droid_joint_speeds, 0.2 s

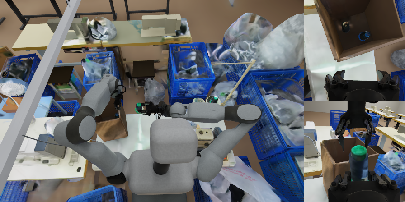R joints 68 47 -93 127 105 -9 6, 412 132 463, 36 82 -45, 93 -32 15, 40. L joints 74 74 -36 -101 109 -1 -62, 443 249 460, 11 0 -99, 99 -12 11, 82. Camera -141 22 1421, 53 1 -85, -2 -100 -3

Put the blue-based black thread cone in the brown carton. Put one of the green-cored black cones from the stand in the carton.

[-0.11, 0.21, 0.13, -0.11, 0.09, 0.00, 0.12, 1.00, -0.19, -0.06, -0.32, -0.10, 0.11, -0.01, -0.14, 0.01]
